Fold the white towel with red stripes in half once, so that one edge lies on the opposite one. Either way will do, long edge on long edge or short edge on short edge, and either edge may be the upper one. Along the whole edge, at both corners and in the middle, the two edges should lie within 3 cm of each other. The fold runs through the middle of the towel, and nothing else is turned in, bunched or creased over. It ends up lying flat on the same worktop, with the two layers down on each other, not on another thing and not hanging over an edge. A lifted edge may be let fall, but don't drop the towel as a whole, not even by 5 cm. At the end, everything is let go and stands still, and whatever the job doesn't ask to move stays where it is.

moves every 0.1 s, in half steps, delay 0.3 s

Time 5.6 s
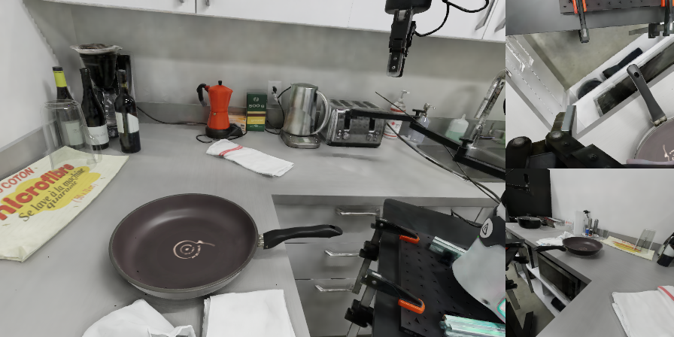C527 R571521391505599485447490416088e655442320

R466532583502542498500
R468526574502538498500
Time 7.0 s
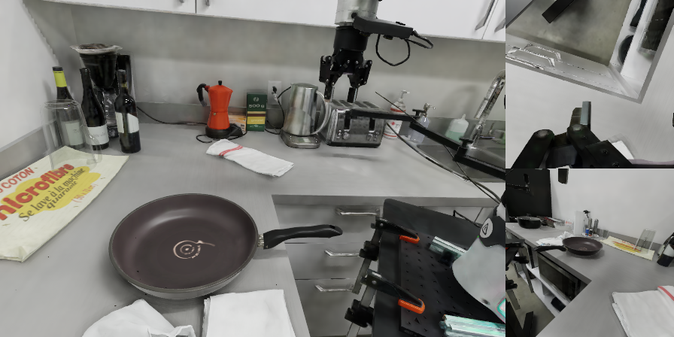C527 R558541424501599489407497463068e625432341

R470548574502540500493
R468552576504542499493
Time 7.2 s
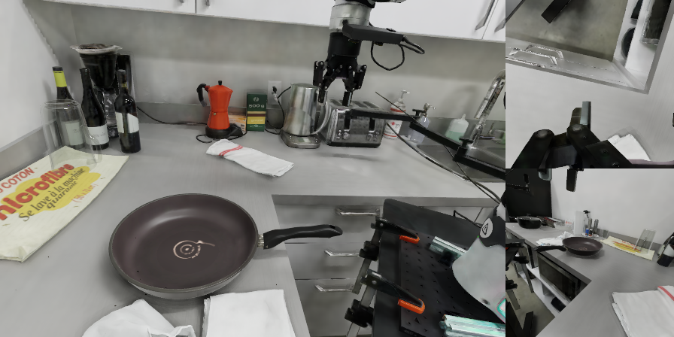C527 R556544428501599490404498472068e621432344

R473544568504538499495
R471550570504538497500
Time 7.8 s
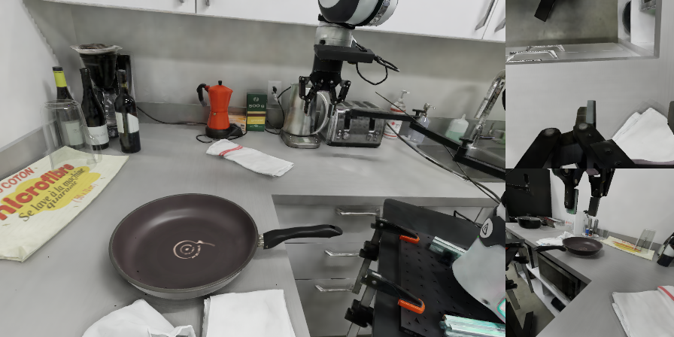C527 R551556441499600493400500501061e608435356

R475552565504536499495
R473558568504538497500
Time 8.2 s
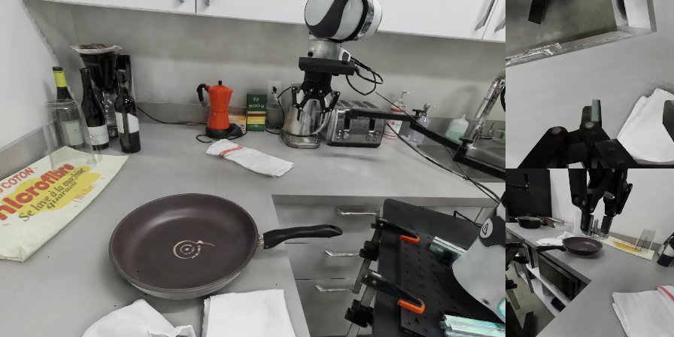C527 R548563448499600494401500517054e601438362

R475558565504538499493
R476558563504538499493
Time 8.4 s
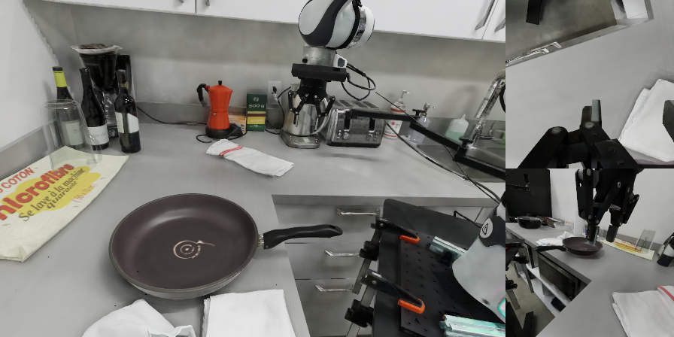C527 R546567452499600495403500525054e597440366

R476554561504536499495
R482540550502526500500
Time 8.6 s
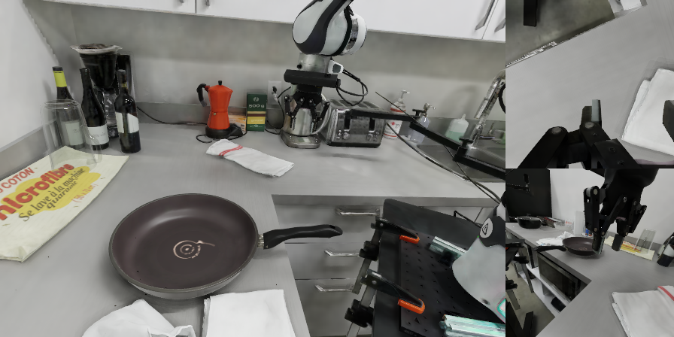C527 R545572455499600496406501534052e593442369

R483534543502524500500
R484528539502522500500
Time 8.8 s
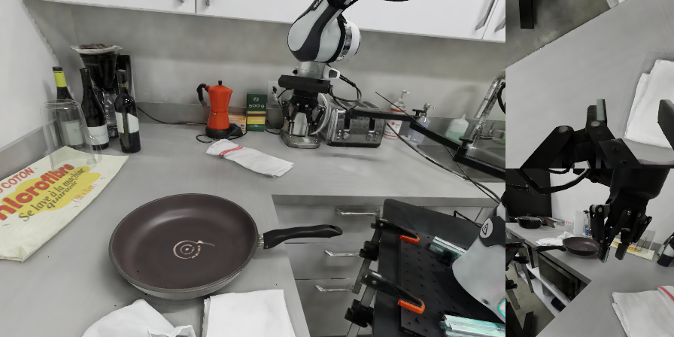C527 R543576458499600497409501542046e590445372

R486526537504520499500
R486524535502518500500
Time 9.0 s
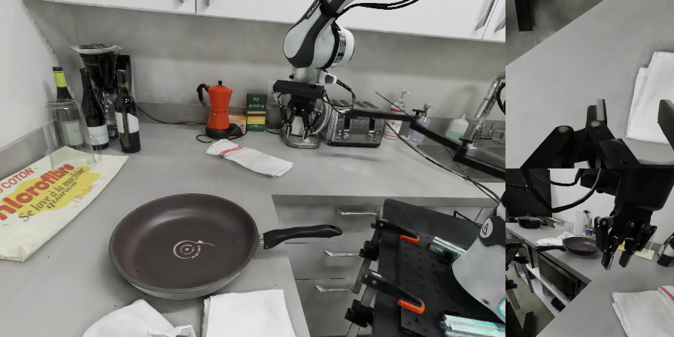C527 R543579461500600498412501547046e587448374

R487522531502516502500
R489518528502516502500
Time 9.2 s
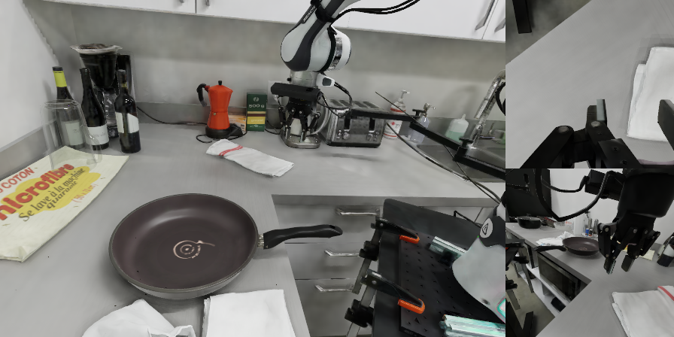C527 R542581463500600498414501551046e586449376

R490516526502514502500
R490514526502514502500
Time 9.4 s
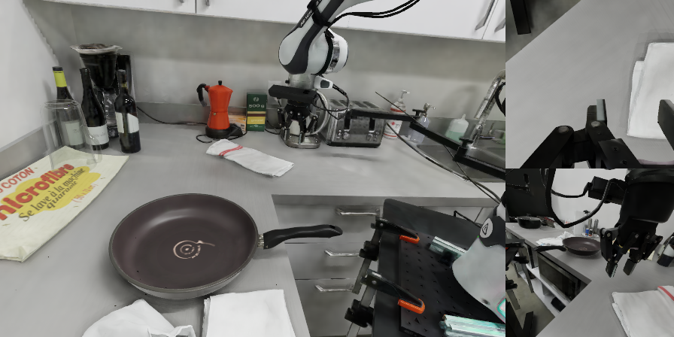C527 R541583464501600498416501554046e584451377

R490514526502514502500
R492510522502510500500
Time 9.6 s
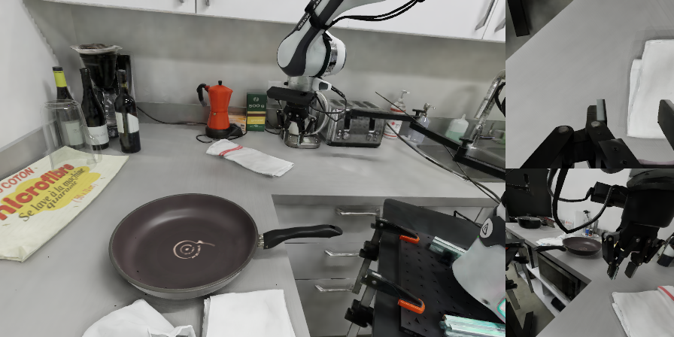C527 R541585465500600498417501556046e583452378

R493506517502508500500
R493502515502506502500
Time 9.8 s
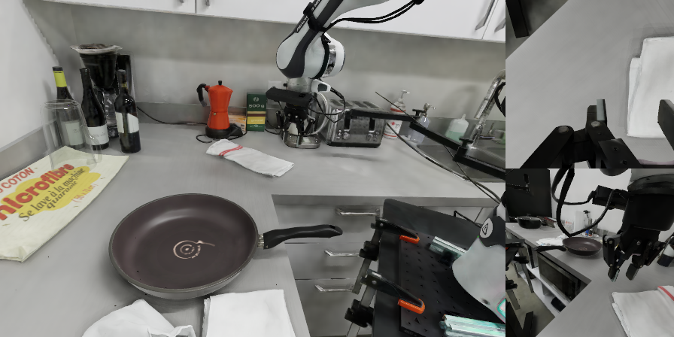C527 R540586466500600499419501558046e582453379

R494500513
R494498513
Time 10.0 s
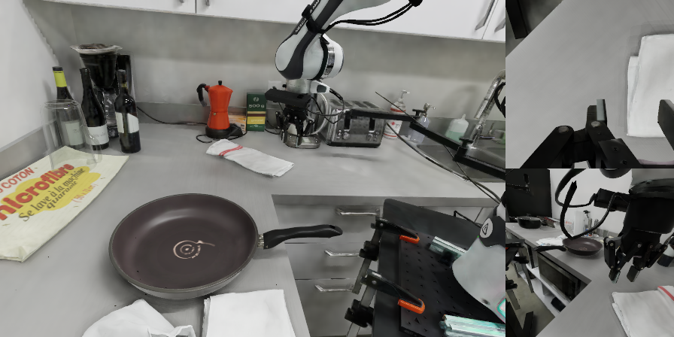C527 R540587467501600499420501560046e582454379

R494498511
R496498511
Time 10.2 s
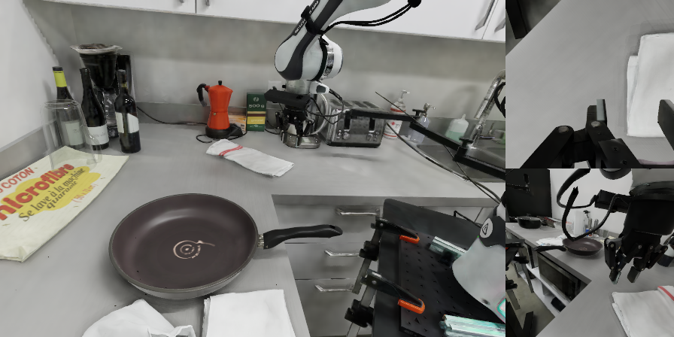C527 R540587467501600499420501560046e582454380

R497500507
R499502504
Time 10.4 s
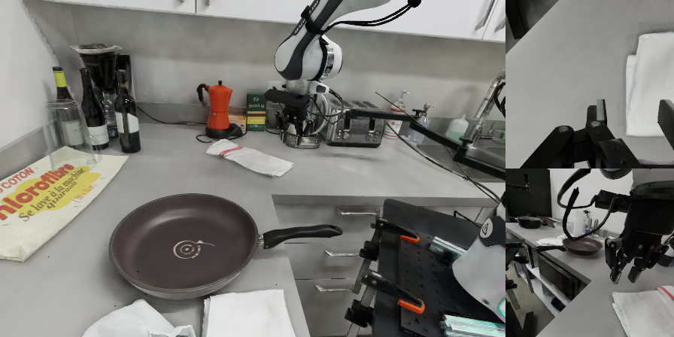C527 R540587468500600499421501561046e582454380

hold
hold
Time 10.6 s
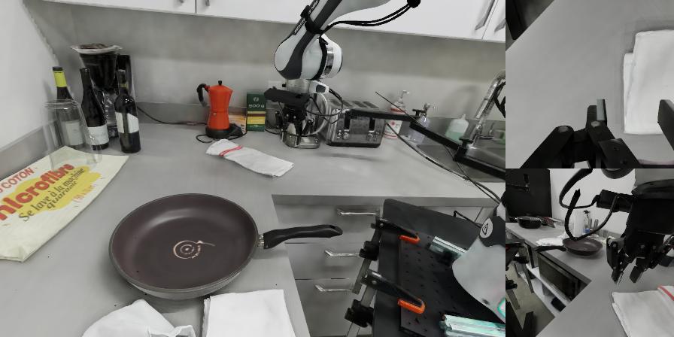C527 R540587469500600500421500562047e581454380

hold
hold
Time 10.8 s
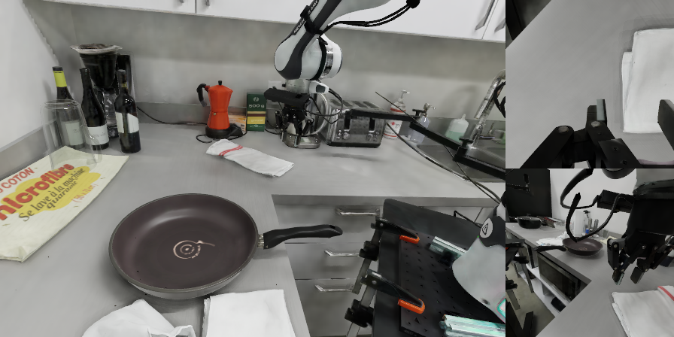C527 R540587469500600500421500562047e581455380

hold
hold
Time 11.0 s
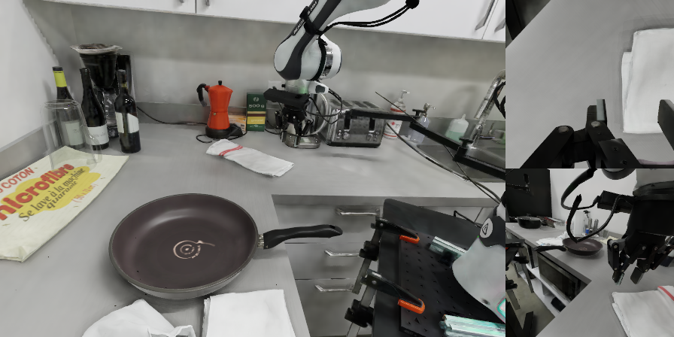C527 R539587469500600500421500562047e581455380

R500526510
R498554523
R498576533500502498500
R499594539
R499598539
R496592535
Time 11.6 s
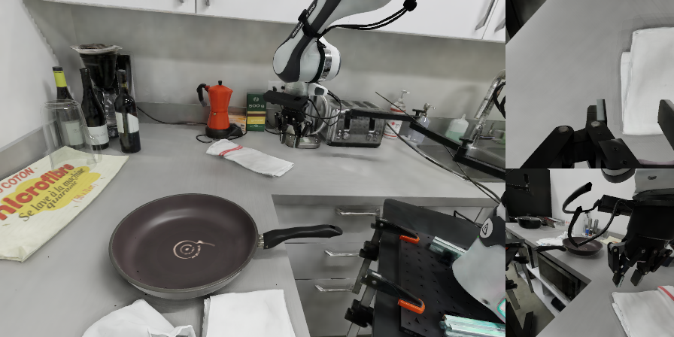C527 R539590470500600500422500563047e580457381

R492566526
R491552520497496505500
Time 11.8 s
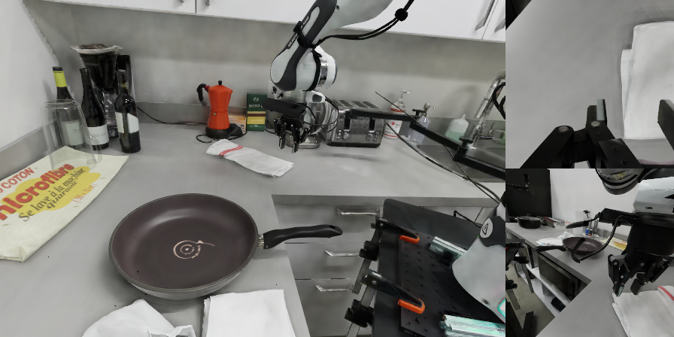C527 R540596472501600500423501564047e577461384

R490542514497496507500
R490536512497496507500
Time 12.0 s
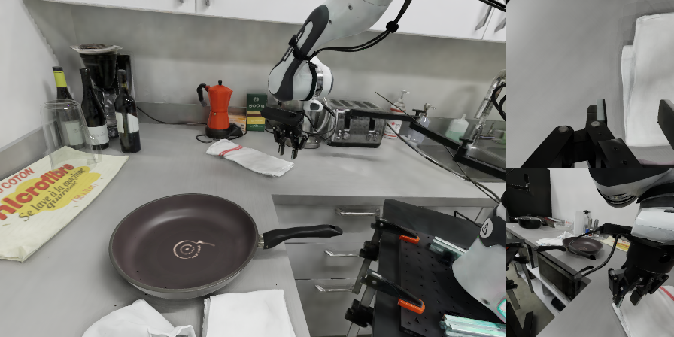C527 R540603474503600501423502564047e575466387

R491534510499496506500
R493526507499496504500
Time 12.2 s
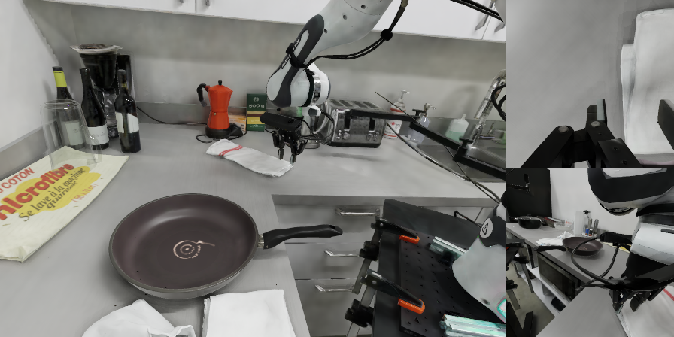C527 R540607475503600500424502565047e573469389

R493524505499496504500
R492522503497496505500
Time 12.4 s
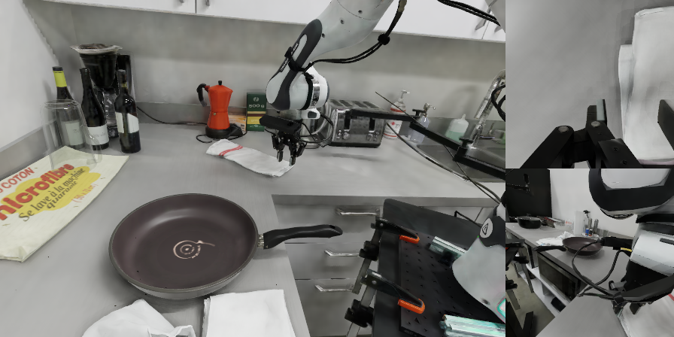C527 R540610476502600500424501565047e573471390

R492522501497496505500
R492522501497496505500
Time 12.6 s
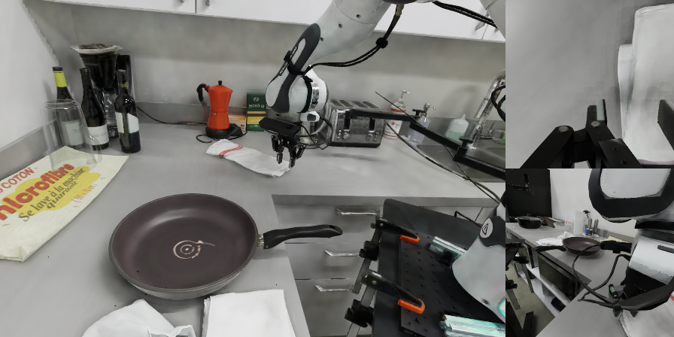C527 R540612476502600501424501565047e573472391

R494522501497494507500
R494516503497496507500
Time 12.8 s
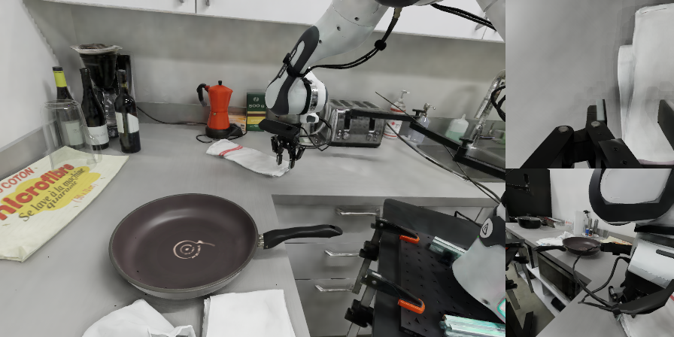C527 R540613477503600501424502565047e572473391

R494510503497496507500
R494504503499496504500
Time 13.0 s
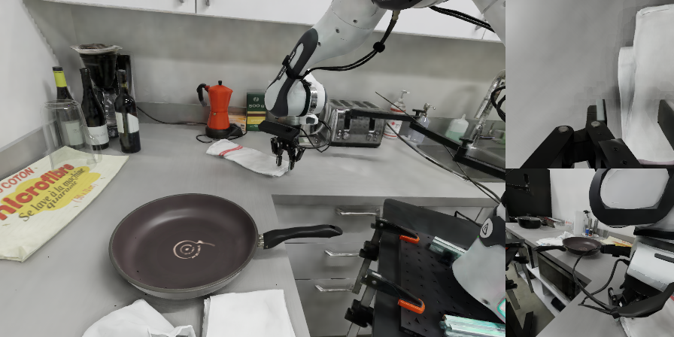C527 R540614476503600501424502565047e572474392

R494502501499494504500
R494502499499494504500
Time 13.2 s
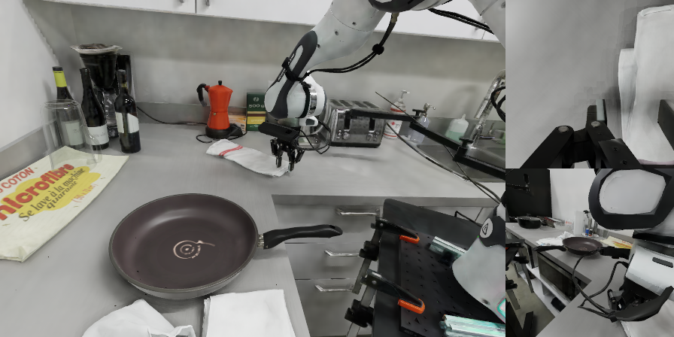C527 R540616477502600500424502565047e572475392

R496502499497496505500
hold
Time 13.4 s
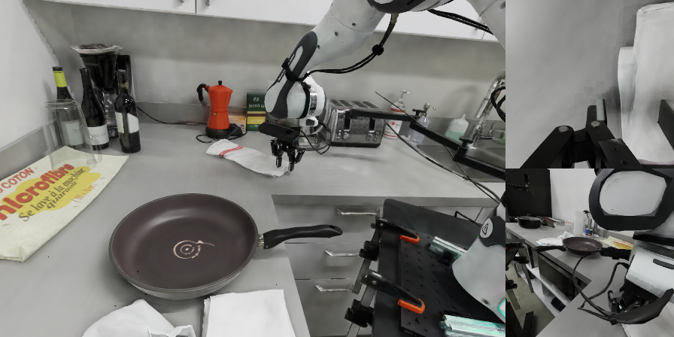C527 R540616477502600501424501565047e572476392

hold
hold
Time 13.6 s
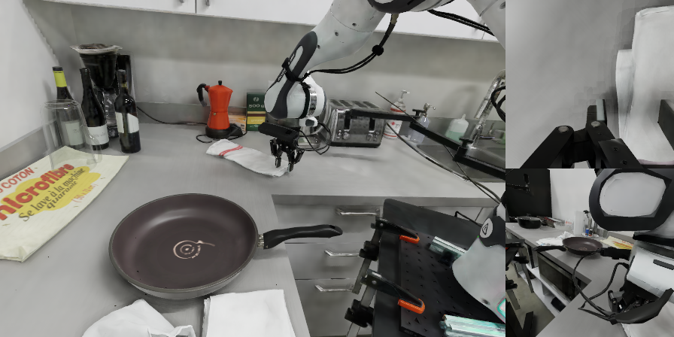C527 R539616477501600500423501564047e572476393

R499498496
R499498496
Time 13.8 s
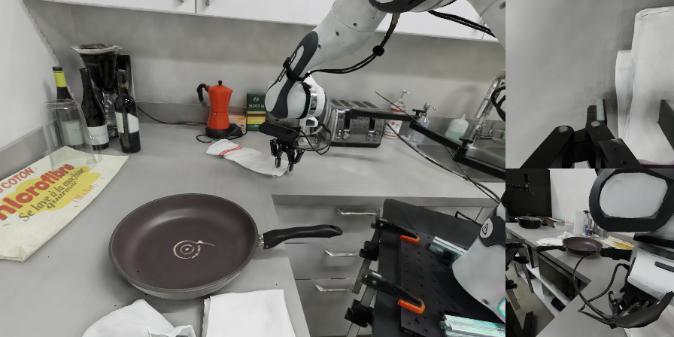C527 R539616477500600500423500563047e573476393

R499498496
R499498496
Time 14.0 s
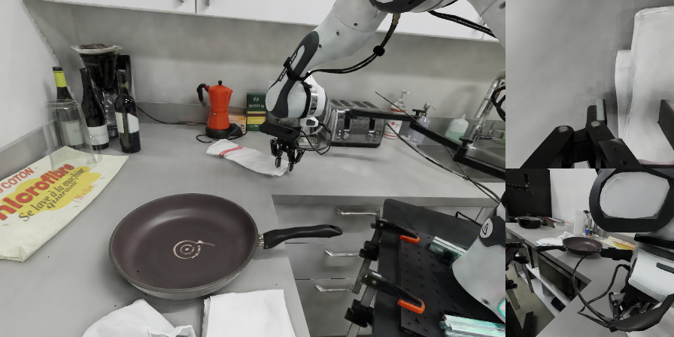C527 R539616477500600500423500563047e573476394

R499498496
R499498496
R499498496500500500460
R501498496500500500460
R501500496500500498460
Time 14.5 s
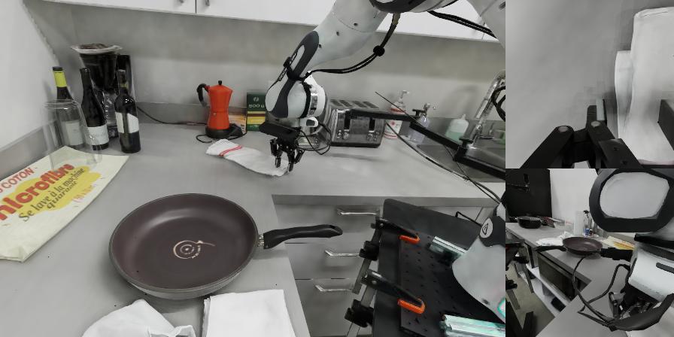C527 R539616477500600500423500563047e573476394

R505502493500500498468
R505502493500500498478
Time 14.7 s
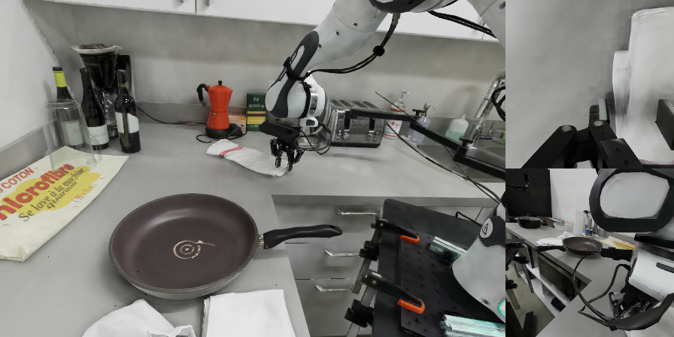C527 R539616477500600500423500563038e573476394

R505504495500500498489
R506504497500500498491
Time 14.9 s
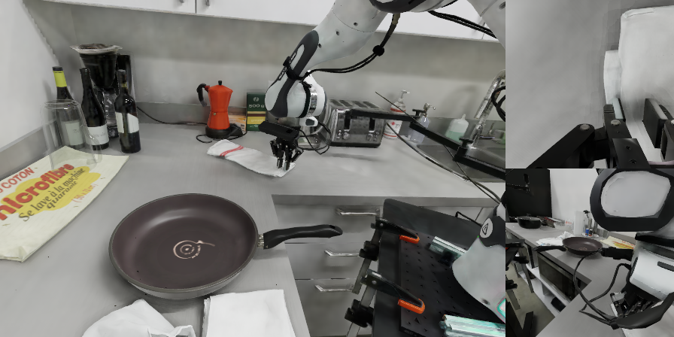C527 R538616477499600500423500563017e573476394

R506502497500500498491
R506502499500500498491
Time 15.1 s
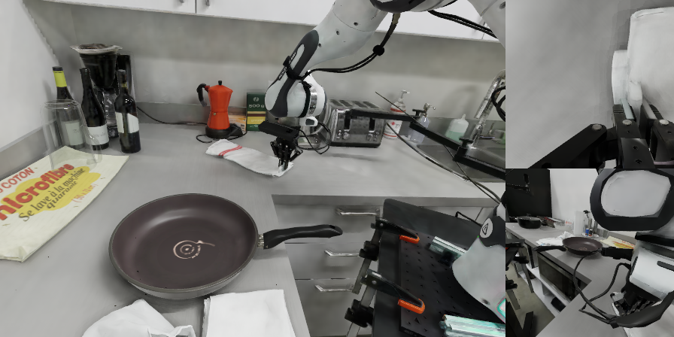C527 R538616477499600500423500563009e573475393

R506502499
R504500499
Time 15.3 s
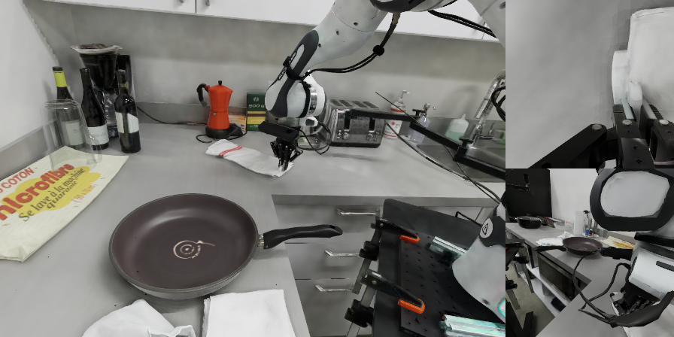C527 R539616477500600499422500563009e573475393

R504500501
hold
R521464492502500502491
R536428484505500503491
R556398472508498509491
R567376464513496514491
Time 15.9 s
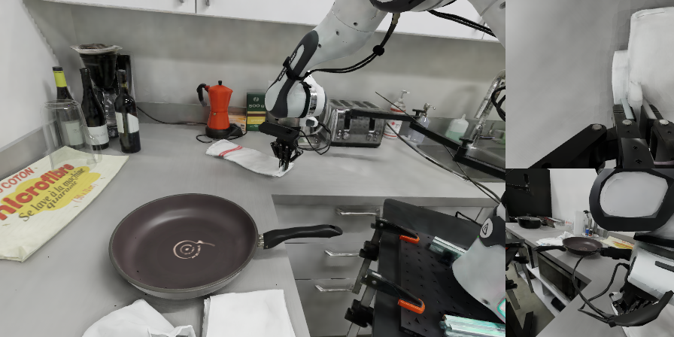C527 R539616477500600499422501563009e573475393

R573368453513496518491
R580368444514496522491
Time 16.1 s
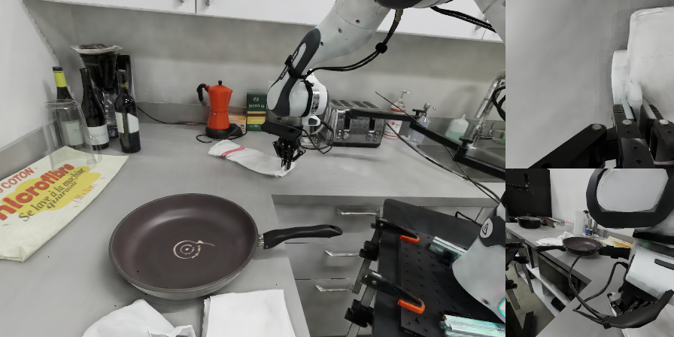C527 R542614476501600499423501563009e574472392

R581370441516496522491
R584372443516496522491
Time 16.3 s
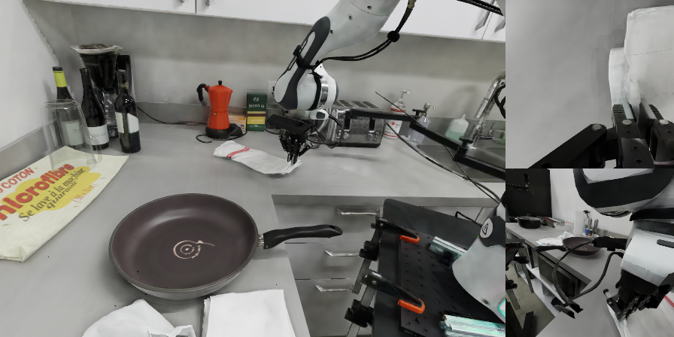C527 R547606475499600502422498563009e578466389

R570366447516496522491
R559360453518494521491
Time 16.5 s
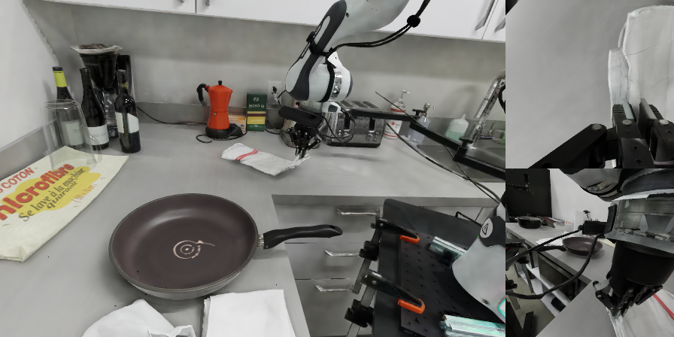C527 R553598472495600504422493562009e583457385

R535390468515496518491
R517424481512496512491
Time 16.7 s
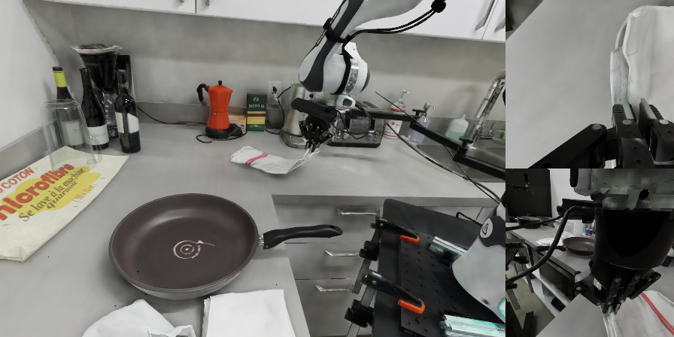C527 R559591468491599506422489562009e590450380

R507456491510498509491
R500478502507498505491
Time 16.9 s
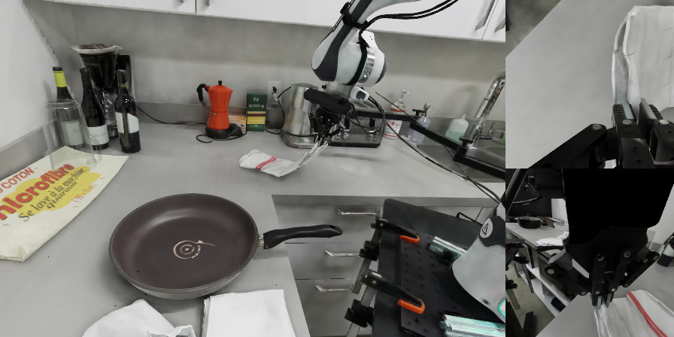C527 R564581464486599509422483561009e598443373

R499486508507498503491
R498486513509500503491
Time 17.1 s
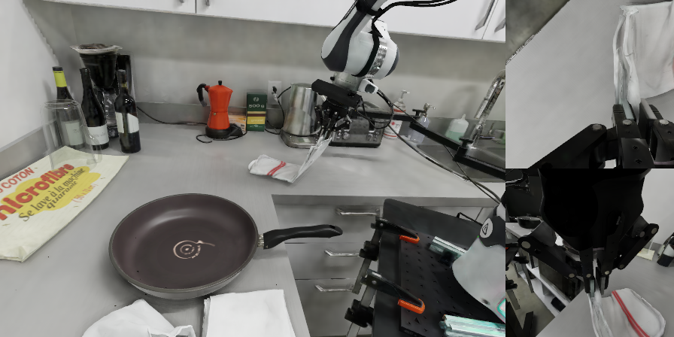C527 R565577463484598510422481560009e601441370

R496486513507500503491
R497488507
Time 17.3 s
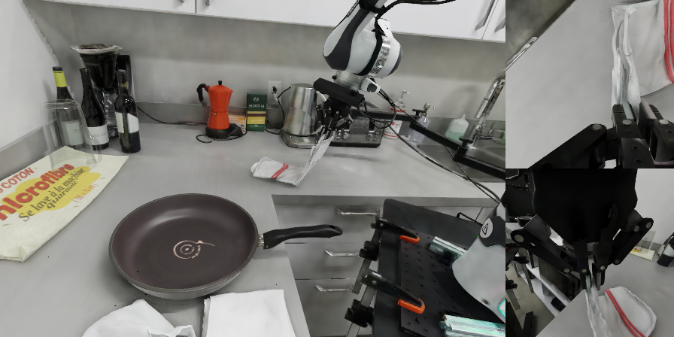C527 R565577462484598510422481560009e602440369

R496490503
R498494500
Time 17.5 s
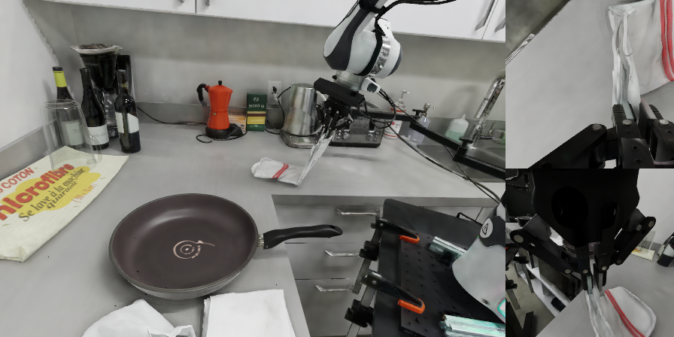C527 R565577463483598512422480560009e602440369

hold
hold
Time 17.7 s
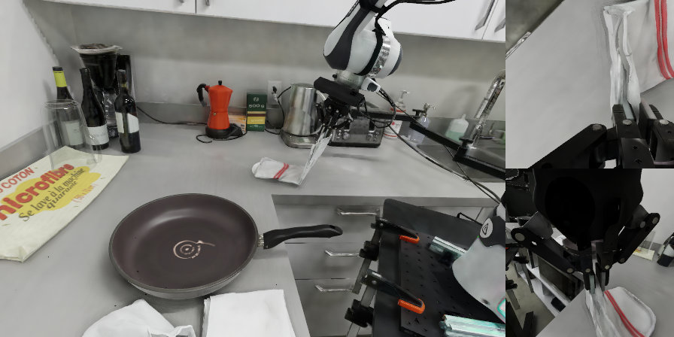C527 R565576463483598513422479559009e602440369

hold
hold
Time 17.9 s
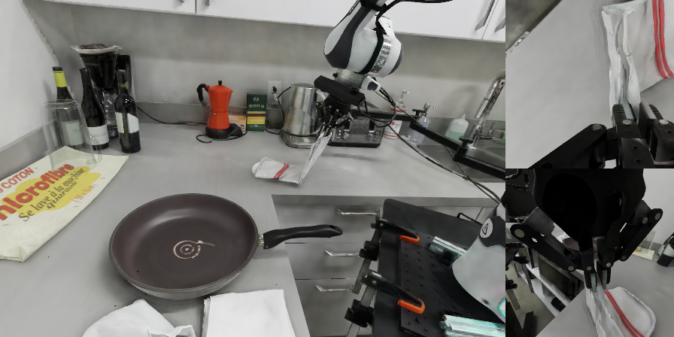C527 R565575463482598513422478559009e602439368

hold
hold
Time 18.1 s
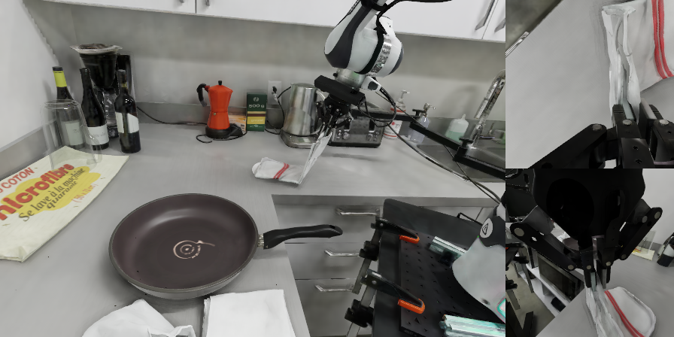C527 R565575463482598513422478559009e602439368

R474498513496494490491
R447494523491490483491
R428492531488486478491
R414502541485486472491
R415518549484486466491
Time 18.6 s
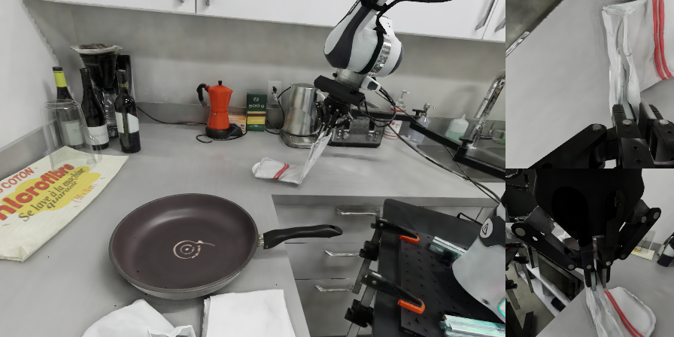C527 R564575463483598513421479558009e602439368

R424528554484488464491
R429542557483488462491
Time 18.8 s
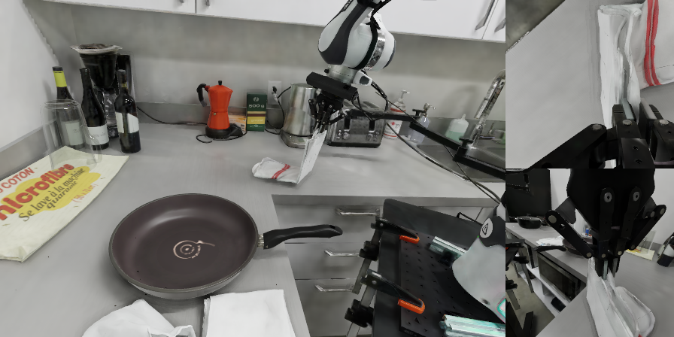C527 R558573464486599510418483554009e600440369

R431552561485488460491
R437554559487490462491
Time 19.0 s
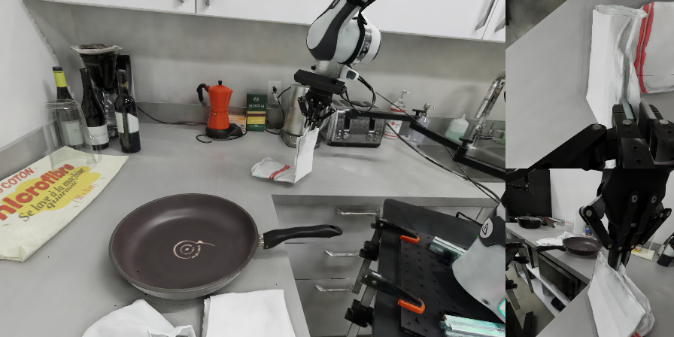C527 R551572465491599505414489551009e596443371

R439564559487488460491
R439572557487488460491
